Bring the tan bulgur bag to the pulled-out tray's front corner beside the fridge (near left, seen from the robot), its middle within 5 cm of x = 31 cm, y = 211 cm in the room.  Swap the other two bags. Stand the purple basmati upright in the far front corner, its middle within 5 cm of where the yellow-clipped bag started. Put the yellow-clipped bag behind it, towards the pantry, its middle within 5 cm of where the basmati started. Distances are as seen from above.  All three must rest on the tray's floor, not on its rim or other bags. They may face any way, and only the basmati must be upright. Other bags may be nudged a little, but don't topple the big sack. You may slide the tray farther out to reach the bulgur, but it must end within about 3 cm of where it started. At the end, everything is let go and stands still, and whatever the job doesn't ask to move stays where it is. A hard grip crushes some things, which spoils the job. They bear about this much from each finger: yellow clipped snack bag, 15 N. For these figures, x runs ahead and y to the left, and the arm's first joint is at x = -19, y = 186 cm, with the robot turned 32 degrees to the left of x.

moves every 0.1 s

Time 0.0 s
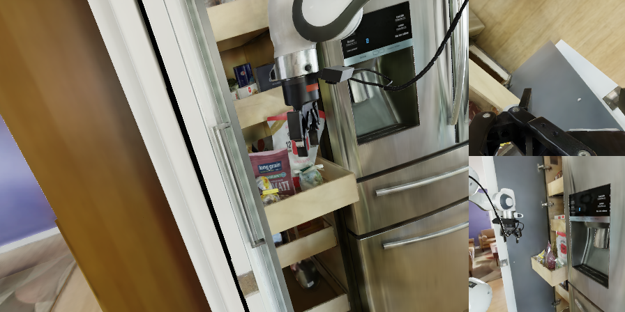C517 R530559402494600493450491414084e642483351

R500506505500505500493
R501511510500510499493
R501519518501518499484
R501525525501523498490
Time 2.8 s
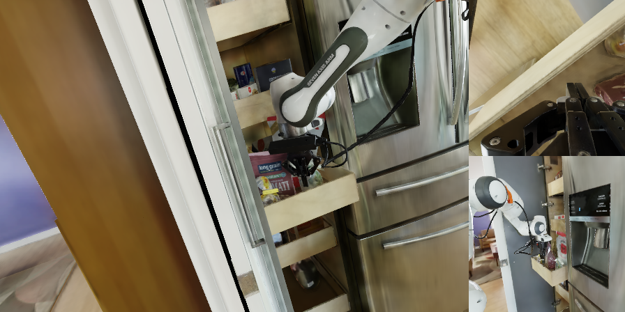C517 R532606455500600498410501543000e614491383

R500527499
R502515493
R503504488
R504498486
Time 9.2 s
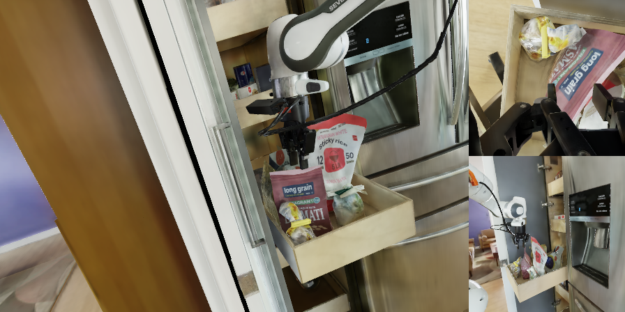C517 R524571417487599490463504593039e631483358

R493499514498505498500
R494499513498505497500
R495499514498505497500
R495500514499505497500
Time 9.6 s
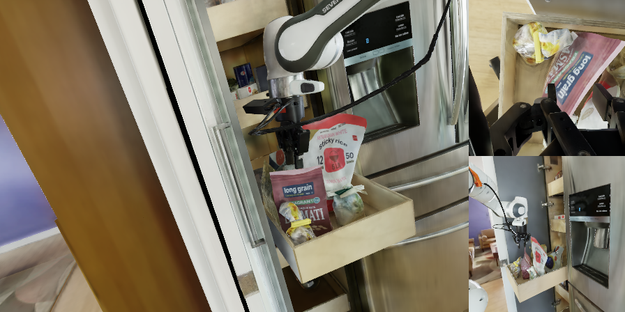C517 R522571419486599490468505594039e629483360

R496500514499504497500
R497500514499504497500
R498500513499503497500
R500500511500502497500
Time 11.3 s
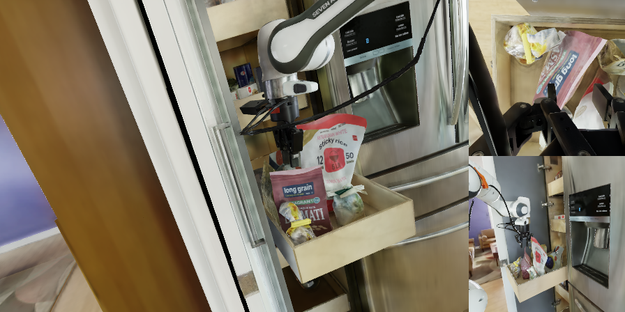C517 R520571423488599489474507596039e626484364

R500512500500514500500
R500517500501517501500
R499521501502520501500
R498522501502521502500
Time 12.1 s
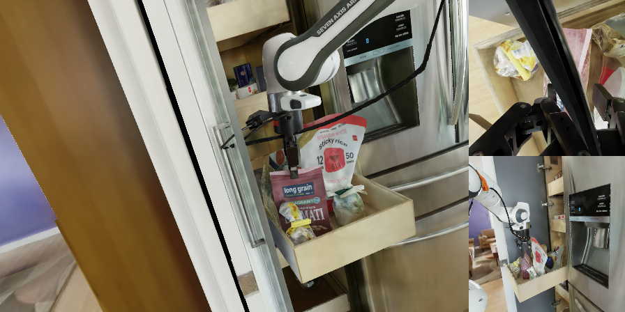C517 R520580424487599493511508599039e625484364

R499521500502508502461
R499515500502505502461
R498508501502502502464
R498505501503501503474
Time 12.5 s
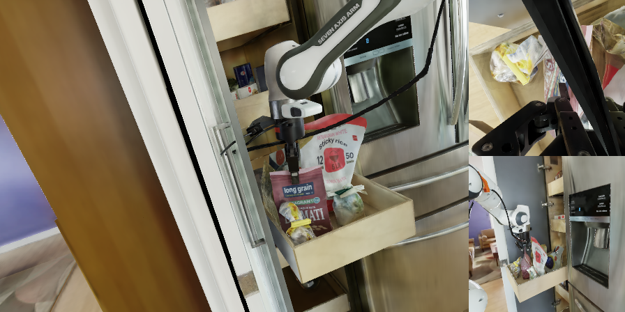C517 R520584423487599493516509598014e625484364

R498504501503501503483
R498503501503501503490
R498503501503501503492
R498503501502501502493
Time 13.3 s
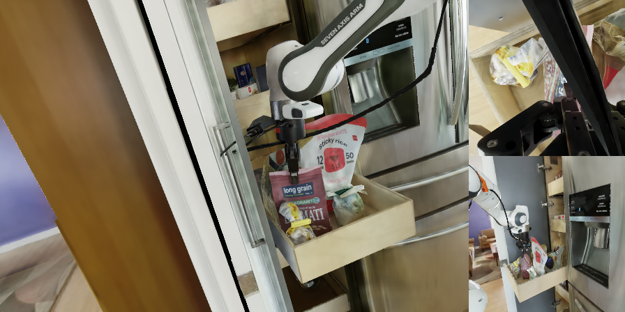C517 R520584423486599495516507598007e626484363

R500503502
R500503502
R501492496
R503482490
R503462488
R504443486
R505425486
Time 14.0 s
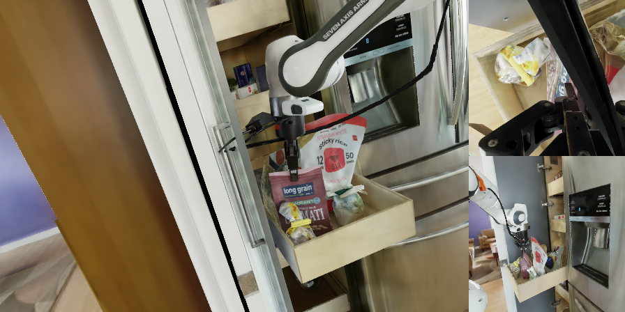C517 R520579421486599496516506598005e627483361

R505412487498500500500
R503425490
R503434488496500501500
R503443486494500500496
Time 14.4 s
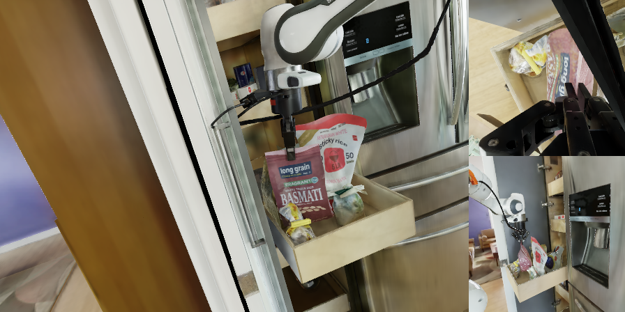C517 R521564419486599496516506598004e631483357

R503456487493500500497
R501463490494500501497
R500469493496500501497
R500472494496500501497
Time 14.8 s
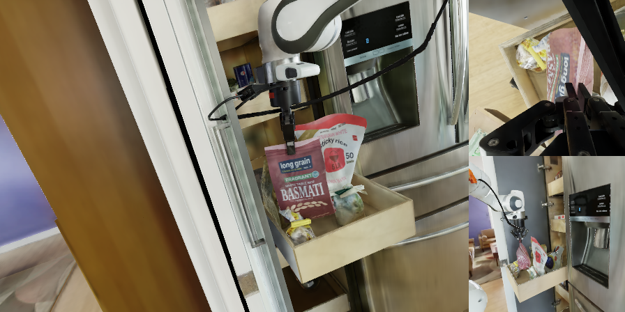C517 R522561418487599494517508598004e631483357

R500473494496500501497
R500473494497500501497
R500476495497500502497
R501483495
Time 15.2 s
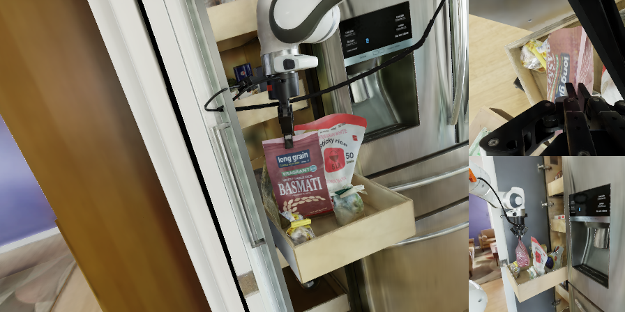C517 R521555417486599492517510598004e631483357

R502491495
R502498496
R501503497
R500504499
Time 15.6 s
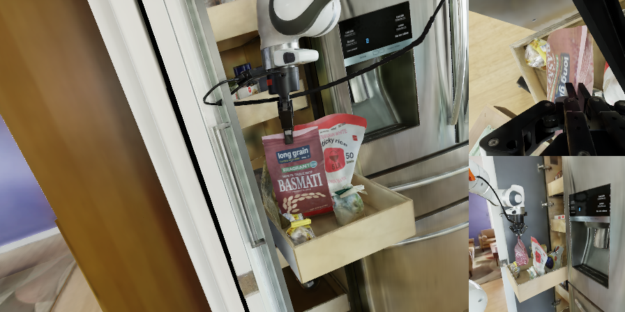C517 R522553416486599491517511598004e632483356

R500504500
R500504500
R500504501
R500503501
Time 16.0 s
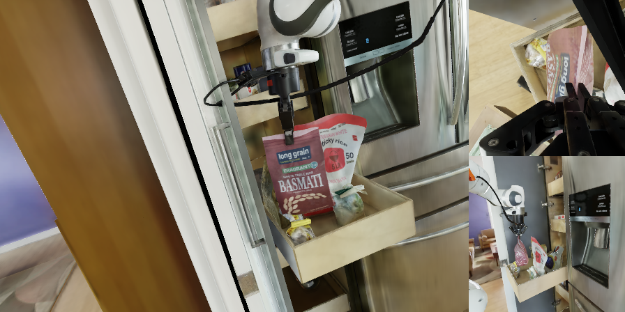C517 R522554416486599491517512598004e632483356

R499502501
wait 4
R498500501
hold
hold
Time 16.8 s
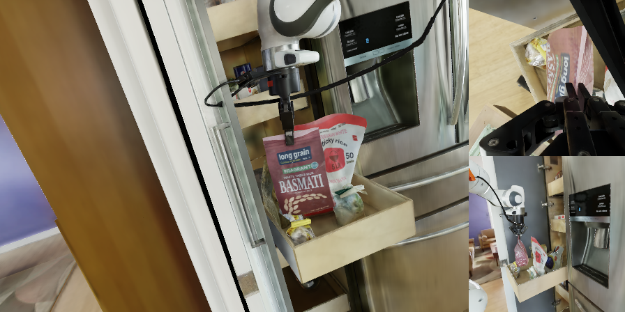C517 R522554416486599491517512598004e632483356

hold
hold
hold
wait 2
R514500497499495500497
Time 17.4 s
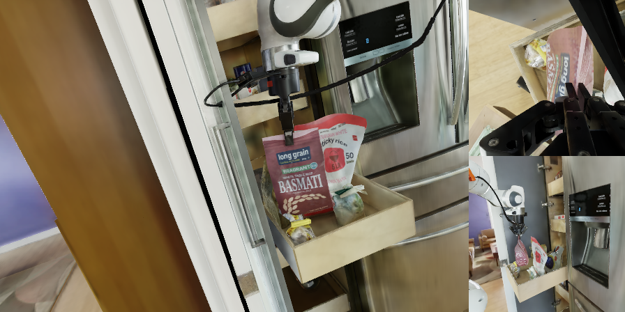C517 R522554416486599491516512598004e632483356

R527500495499490500497
R542499492498486500497
R553497489498485500497
R559496485498484499497
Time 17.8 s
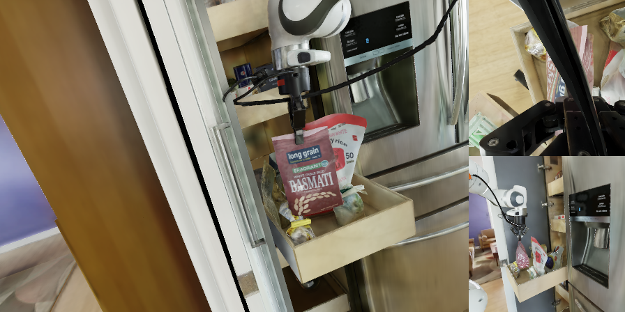C517 R530555417486598487503513599004e636483354

R561497482498484499497
R560500480497484499497
R560502480497484500497
R554513481497488500497
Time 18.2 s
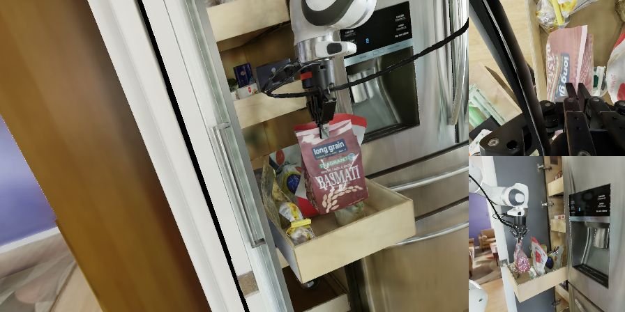C517 R545556414488598484487515598004e644483347

R549523482498491499497
R544529482498494499497
R533537484499496499497
R523540489
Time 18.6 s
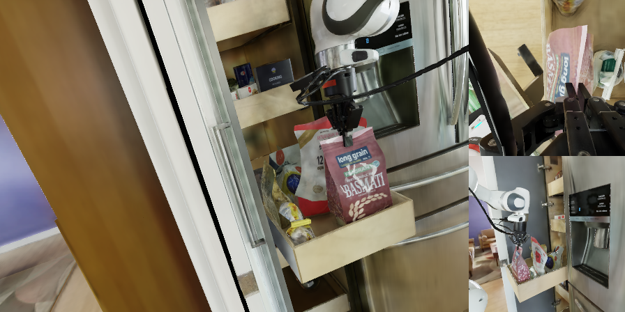C517 R555565411490598481480517597004e649484343

R515539492
R511530494
R509525494
R507520494
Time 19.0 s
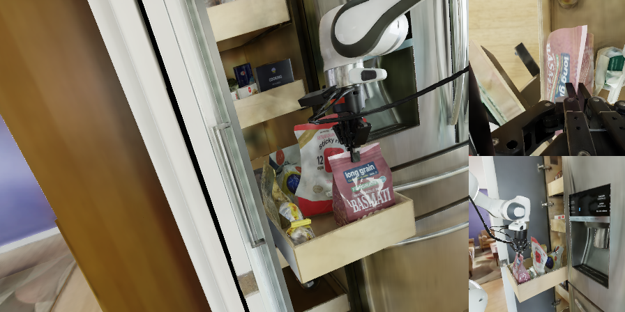C517 R558575411489598481480516597004e650485342

R505517493
R504515494
R504511494
R503509494
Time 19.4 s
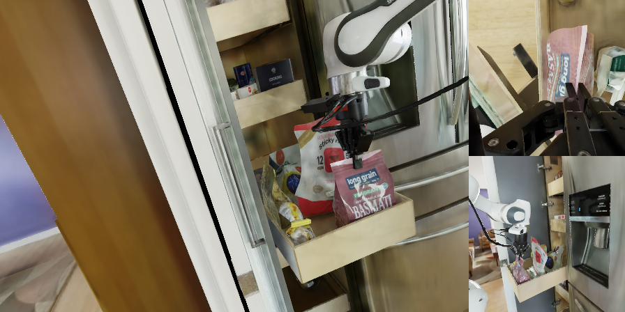C517 R558579411489598482480516597004e650485342

R503509494
R502510494
R502511494
R502512494
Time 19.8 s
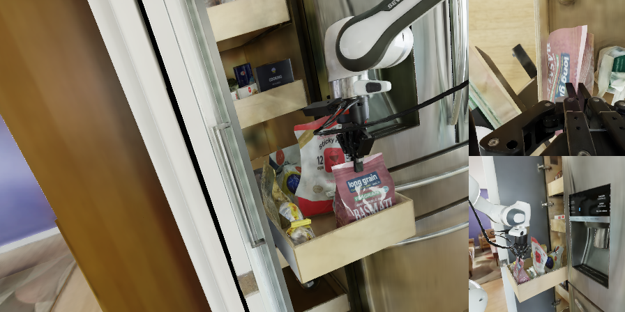C517 R558581411488598482480515597004e650485342

R502509494
R502508494
R502508494
R502508494
R503508495
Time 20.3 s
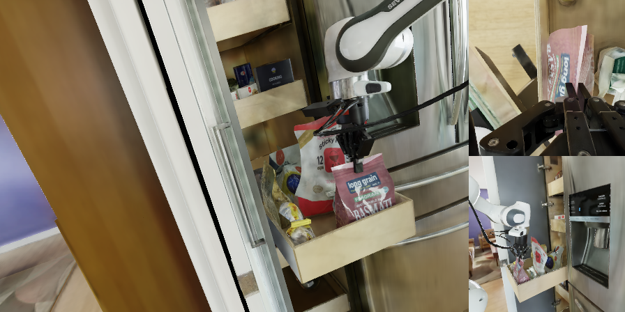C517 R558581411488598482480515597004e650484342

R503508495
R504508496
R504507496
R504507496
R504507496
R504507496
R504507496
R504507496
R504507496499500498529
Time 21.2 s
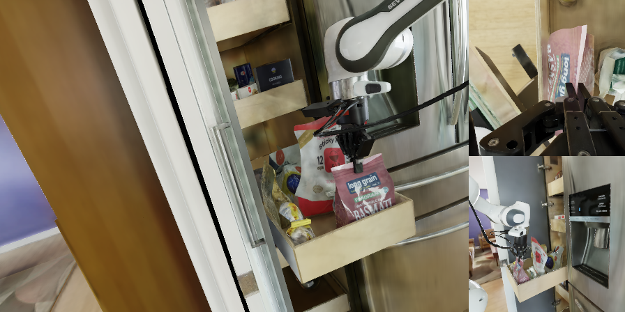C517 R558582410488598482480515597004e650484342

R504507496499500498529
R504507497499500498527
R503502502500500499518
R501498505500501500509
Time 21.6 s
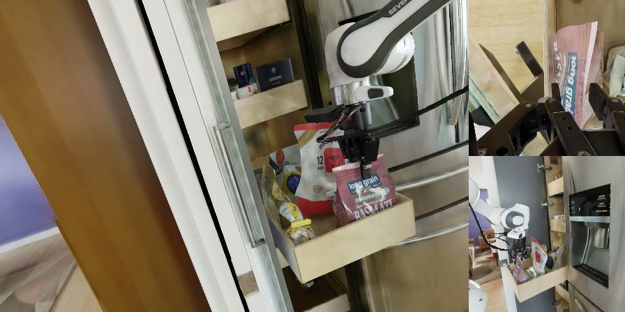C517 R559585408490598480480517596032e649484342

R500496506
R499495506
R498495504
R498496503
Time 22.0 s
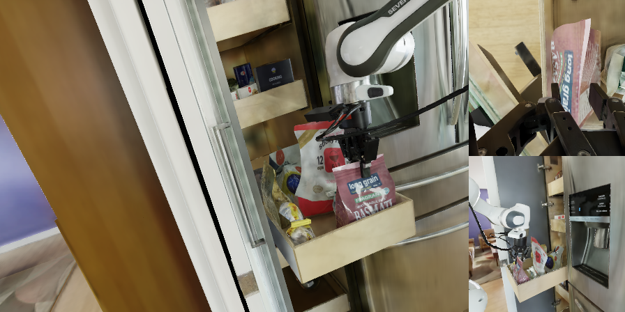C517 R559584409490598481480517597033e649484342

R499497502
R500498501
hold
R500485501
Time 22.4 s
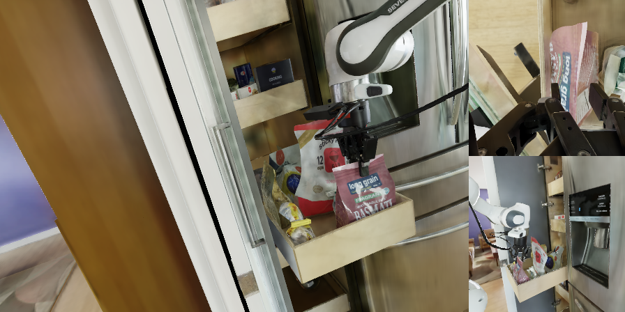C517 R559583409489598481480516597033e649484342

R499470501500499500500
R487467496502492500506
R476470490504485499506
R480481489504486498505
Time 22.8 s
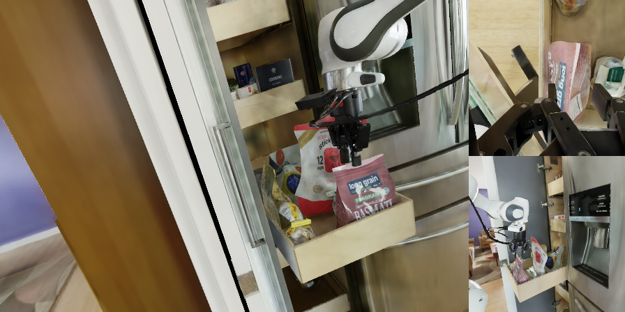C517 R554575409488598483473513595039e649484342

R473493485505482497506
R468501485506479497506
R474504489505482497506
R468505489506481498506
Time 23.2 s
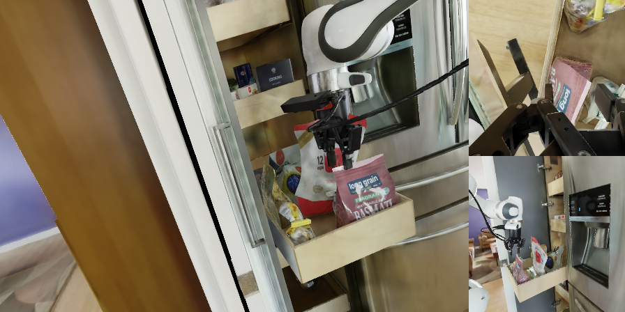C517 R546573404492599486457510590045e646484344

R465506491507480499506
R469505493506483499505
R470505493506484499505
R473504494506485499506
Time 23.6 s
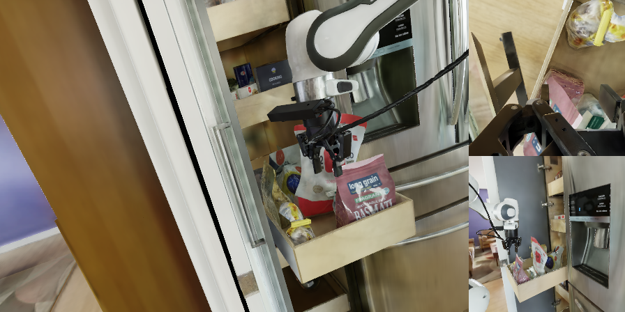C517 R537575401494599489442506581054e642483348

R475503495506486499500
R477502495505488499500
R481502497504490500500
R484502498504492500500
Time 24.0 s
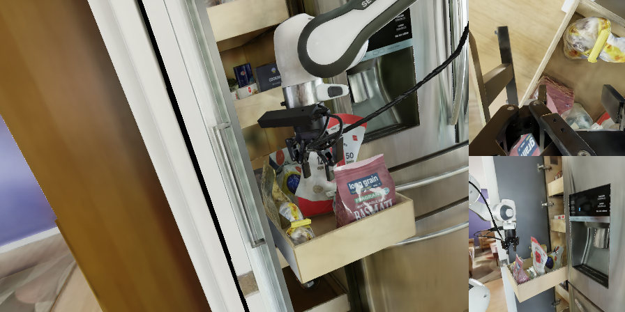C517 R531575399495600491434503575056e639483350

R486502499504493500500
R487502498504493500500
R487502497504493500500
R487502497504493500500
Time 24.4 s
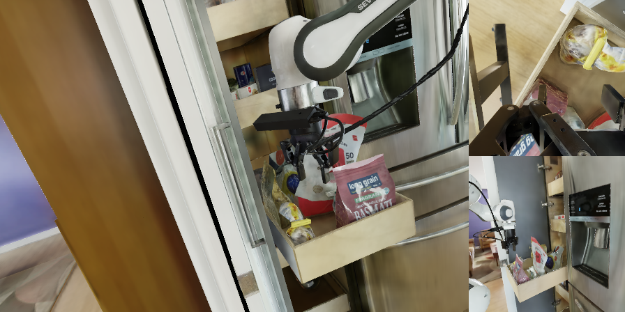C517 R528575399495600493430502571056e637483351

R489502497504494500500
R492501498503496500500
R494501499503497500500
R496501500503498500500
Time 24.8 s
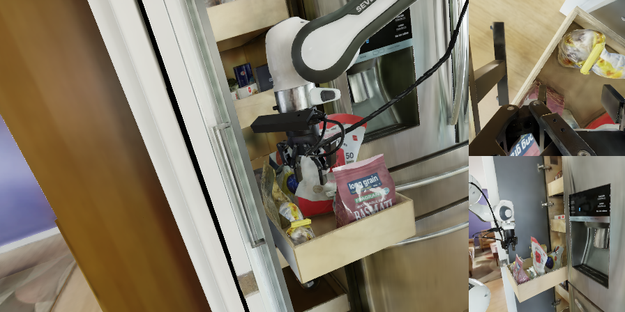C517 R527575398495600493428501569056e636483352

R496501500503498499500
R497501500502498499500
R497501500
R497501499
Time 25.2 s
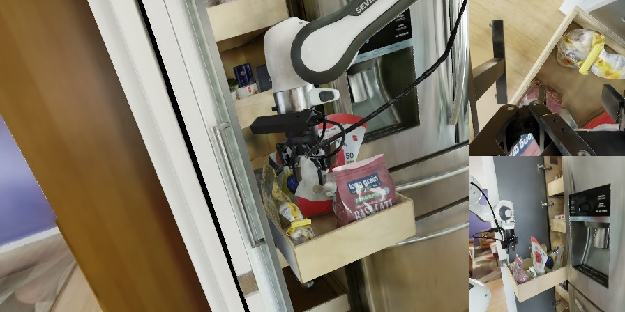C517 R526576398496600494427501568056e635483352

R498500500
hold
hold
hold
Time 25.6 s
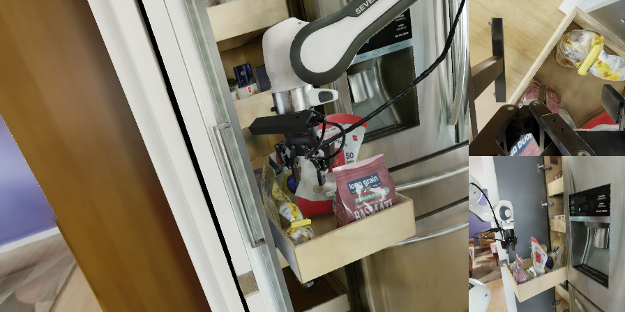C517 R526576398496600495426501567056e635483353

hold
R498503498501496501500
R495506497501492502500
R491511494502485503487
R489516493502480504487
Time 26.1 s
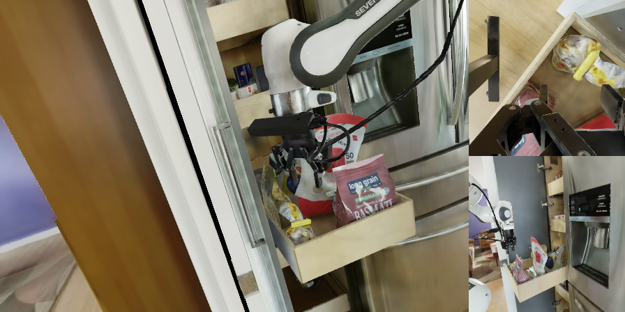C517 R523577397494600496421498561049e634483353

R489520492503477505479
R490521492503475505489
R491521491503474505480
R491520491503474505489
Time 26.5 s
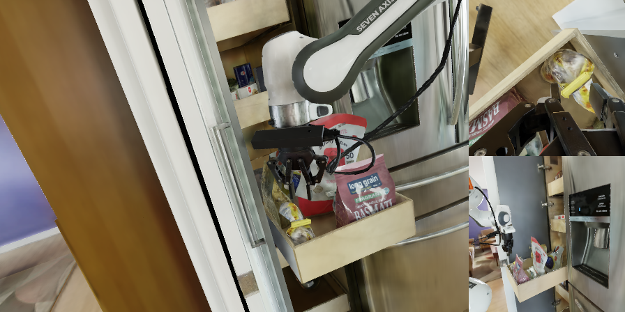C517 R518582395490599497409492540029e632483355

R490520491503474505480
R490520492503474505489
R490520492503475505481
R490520492502475505490
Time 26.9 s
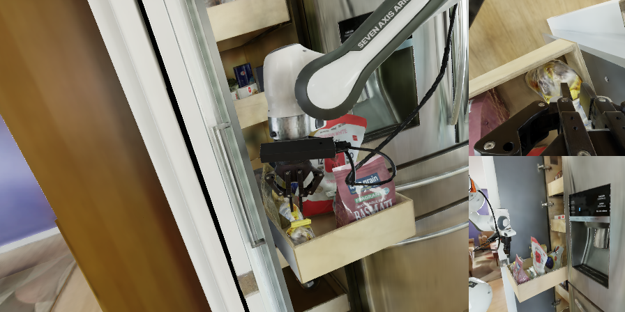C517 R514587392486599498402486515009e630483356

R492523493502476504487
R493526493502478504500
R497521495501485503500
R499520496500488502500
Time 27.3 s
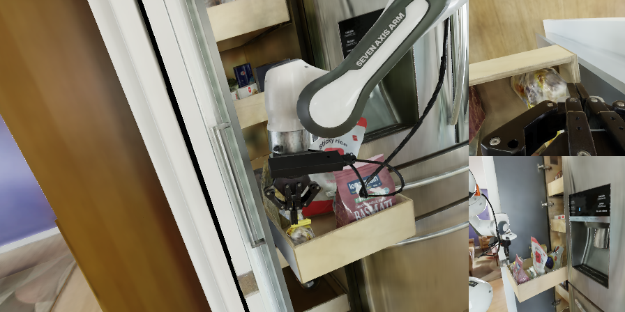C517 R510594391484599498402483495000e626483358

R501518498500489502500
R501517498500490502500
R502515498500492502500
R502514498500493501500
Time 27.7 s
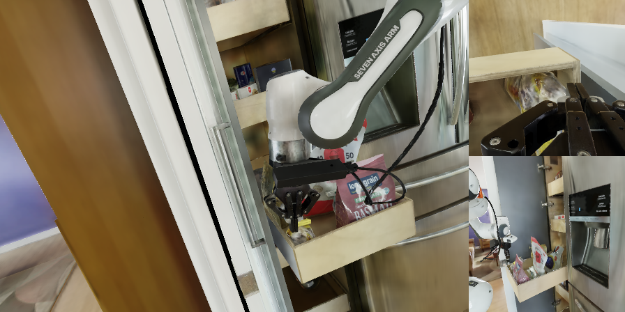C517 R509598390483598497403483486000e624484360

R502512498500494501500
R503511499500494501500
R503511499500494501500
R503512500500494501500
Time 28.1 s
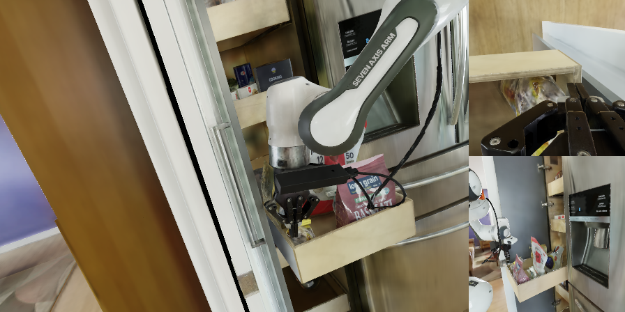C517 R508601389483598497404482480000e622484361

R504509500500496501500
R504506500
R505504500
R505502500
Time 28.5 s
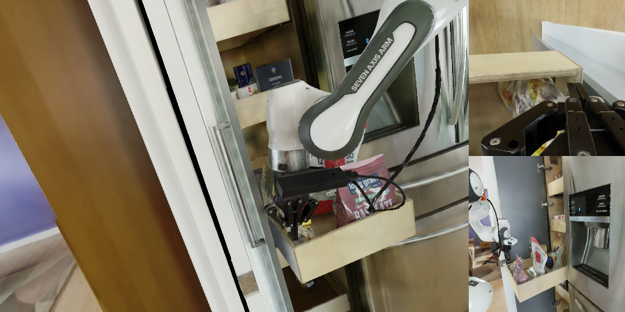C517 R508602389482598496404482478000e621485362

R506502501
R506502501
R506501501
R505500500
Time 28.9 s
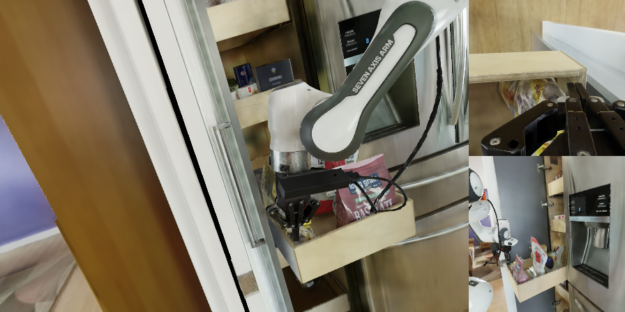C517 R509603390482598496404482477000e621484362

R503498499
R502497499
R502496499
R502497499
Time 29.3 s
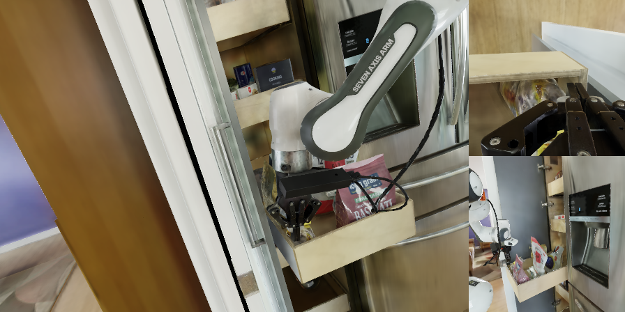C517 R509603390482598496404481477000e622484361

R501498499
hold
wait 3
R500508500
R500514500
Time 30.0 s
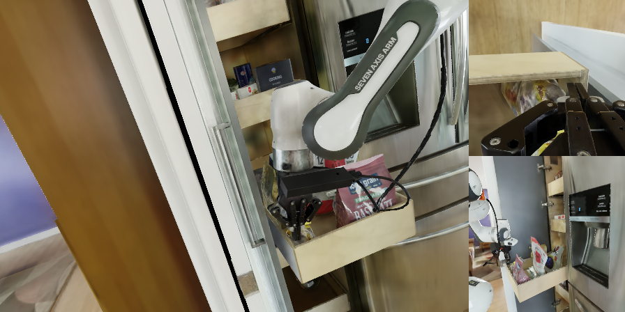C517 R510603389482598496404481477000e622484361

R499521501
R497525501
R497525502
R498523503499501499500
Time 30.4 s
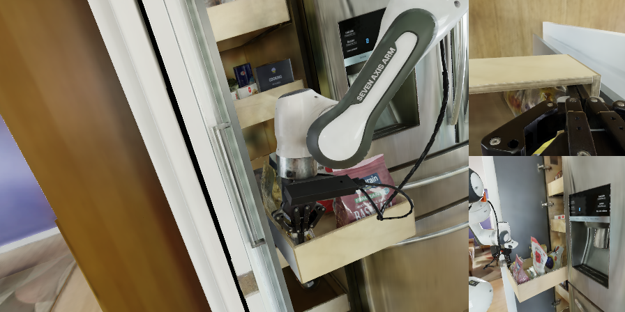C517 R511608389482598496404481478000e620485362

R499517506499503498500
R501512508500504497500
R500509509500506496500
R501507509501508496500
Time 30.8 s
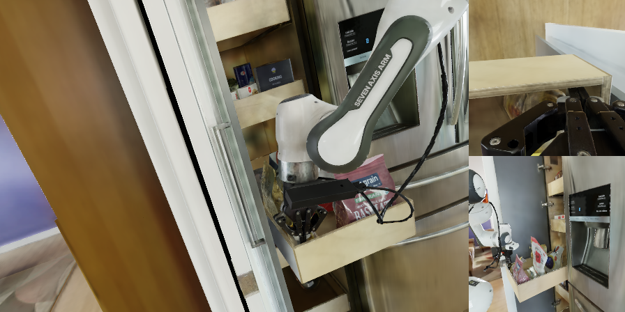C517 R512611391483598496403483481000e619485363

R501506508501509495514
R501505507501510495506
R501505507501510495506
R502504507501510494500
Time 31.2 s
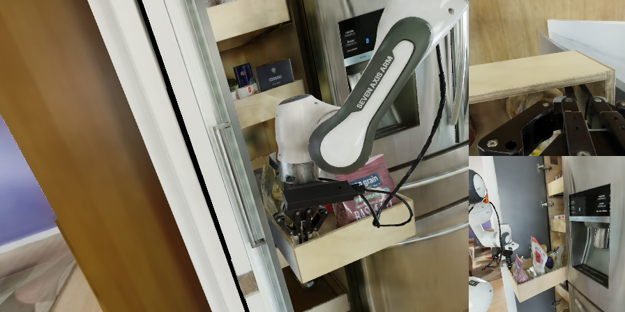C517 R512611391484599498402484489008e619485363

R502504507501510494506
R502504507501510494500
R501503507501510494506
R501502507501510494500
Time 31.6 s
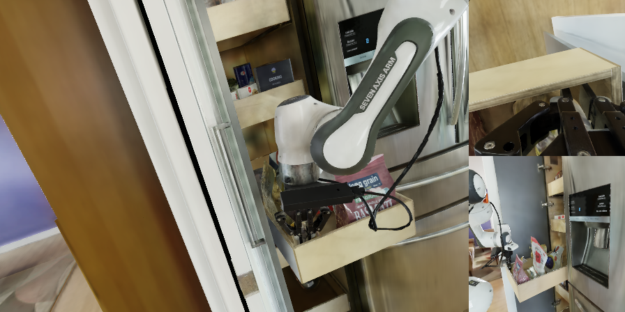C517 R514612392487599499401487498014e619485363

R500502508501510494507
R500502508501511494500
R500502508501511494506
R500503508501510494500
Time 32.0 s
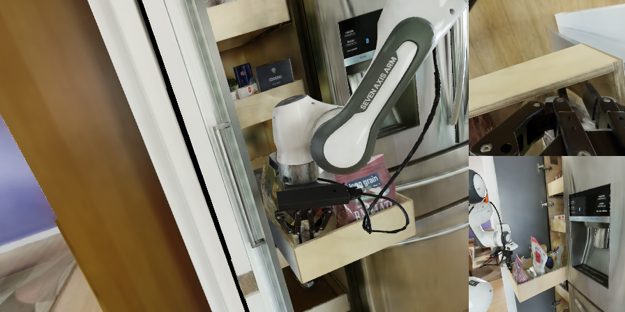C517 R515611393490599501401490507021e619485364

R500503509501510494506
R500503509501510494500
R501504518502509496505
R502504526504508498500
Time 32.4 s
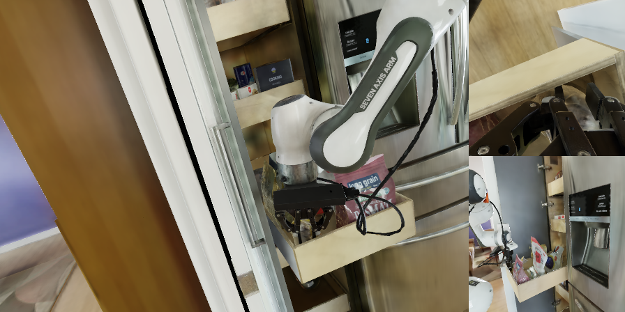C517 R516611395492600502401492515027e619485364

R503505535505506499500
R503505539506504500500
R501505531504503500500
R500506528504502500500
